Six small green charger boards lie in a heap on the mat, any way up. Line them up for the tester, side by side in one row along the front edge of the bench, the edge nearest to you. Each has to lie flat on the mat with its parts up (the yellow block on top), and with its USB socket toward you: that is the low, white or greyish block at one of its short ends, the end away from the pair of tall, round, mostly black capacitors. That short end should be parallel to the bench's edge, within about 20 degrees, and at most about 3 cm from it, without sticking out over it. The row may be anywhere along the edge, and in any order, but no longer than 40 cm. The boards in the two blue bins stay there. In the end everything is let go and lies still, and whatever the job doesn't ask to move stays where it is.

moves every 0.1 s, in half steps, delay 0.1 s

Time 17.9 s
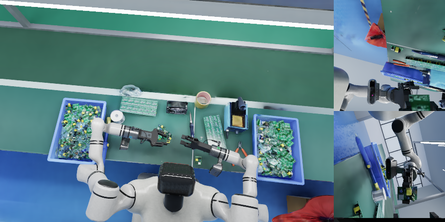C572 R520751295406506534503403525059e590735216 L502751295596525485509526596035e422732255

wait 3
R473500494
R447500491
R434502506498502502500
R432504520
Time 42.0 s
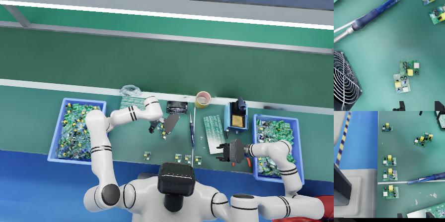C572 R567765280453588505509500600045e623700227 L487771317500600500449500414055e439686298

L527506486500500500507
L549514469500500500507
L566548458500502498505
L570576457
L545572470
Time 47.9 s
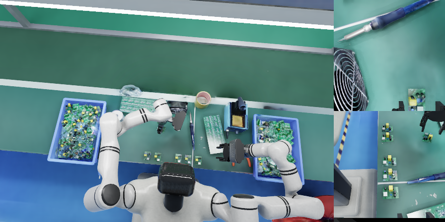C572 R567765280452588505509500600045e623700227 L496783319500600500464500407057e448696297

L498532498
L498526498
L498516500
L498506500
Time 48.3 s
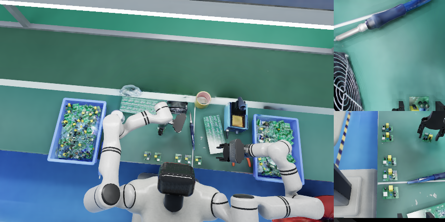C572 R567765280452588505509500600045e623700227 L497789318500600500464500407057e449699296

hold
L496502500
L496502500
L496502500
hold
L498500500500500500460
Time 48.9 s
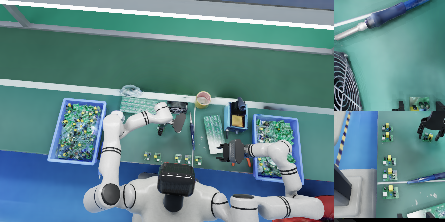C572 R567765280452588505509500600045e623700227 L496789318500600500465500407057e449700296

L500500500500500500460
L500500500500500500460
L500500500500500500469
L500500500500500500469
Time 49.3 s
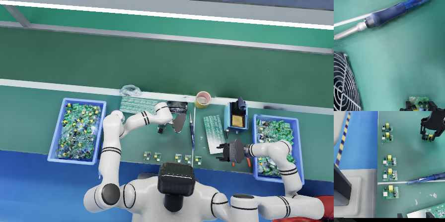C572 R567765280452588505509500600045e623700227 L496789318500600500464500407032e449699296

L500500500500500500469
L500472500500496500490
L500446498500494500490
L508436473500460498490
L509442445500424500490
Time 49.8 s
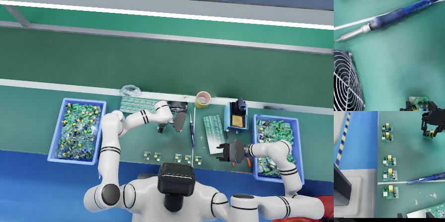C572 R567765280452588505509500600045e623700227 L497783317500600500473500404032e448697297

L512468431500416500490
L512490429500414500490
L511500427498414500490e513546485
L514500428498414500490e518552480
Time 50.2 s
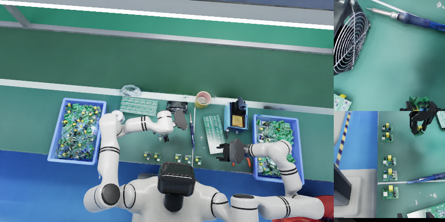C572 R567765280452588505509500600045e623700227 L499776303500600501539500408032e448699296

L513502424498414500490
L515502424500414500490
L515514422500414500490
L519526418498416498490
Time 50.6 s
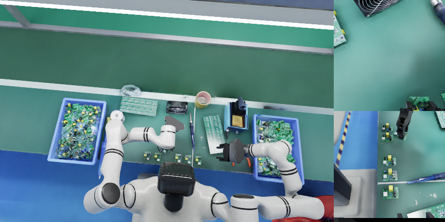C572 R567765280452588505509500600045e623700227 L501777288500600501589501455032e452708292

L513544443498446498490
L507558469498472500490e495520486
L503546490498486500490e490502501
L502528500
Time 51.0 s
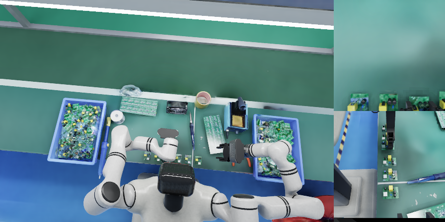C572 R567765280452588505509500600045e623700227 L503786278500600500600500490032e454716288

L500514502
L500504500
hold
hold
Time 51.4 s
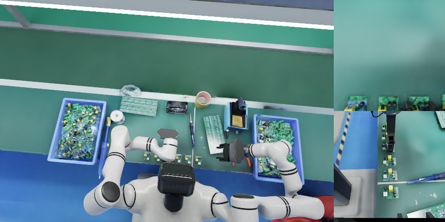C572 R567765280452588505509500600045e623700227 L503789279500600500600500491032e454716288

L502500500500498500514
L502500500500498500509
L500466500500500498506
L498434500
L447424515501500484500e416464522
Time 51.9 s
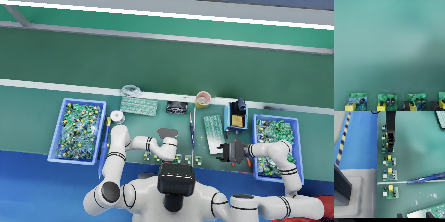C572 R567765280452588505509500600045e623700227 L504784278501600499600499491040e450715287

L402424525499500470500e325468498
L359448543497494466500
L349470540495494462500
L338480535495490464500
